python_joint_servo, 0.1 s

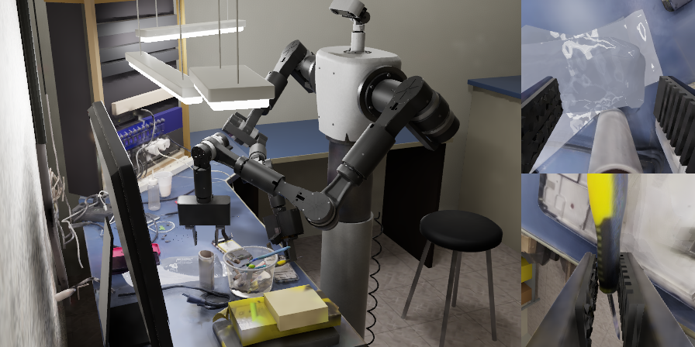R joints -45 112 20 -56 50 67 49, 322 239 31, -6 49 -87, 28 -83 -49, 12. L joints -133 -86 139 -82 -45 102 57, 575 201 115, -6 -16 -98, -94 34 0, 54. Camera 942 1680 875, -32 -88 -34, -94 34 0
right.servo_j([-0.790, 1.963, 0.344, -0.974, 0.866, 1.162, 0.861])
right.gripper.move(0.012)
left.servo_j([-2.323, -1.493, 2.429, -1.435, -0.778, 1.784, 0.997])
left.gripper.move(0.054)

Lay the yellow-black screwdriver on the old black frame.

right.servo_j([-0.793, 1.962, 0.344, -0.970, 0.866, 1.158, 0.858])
right.gripper.move(0.000)
left.gripper.move(0.053)
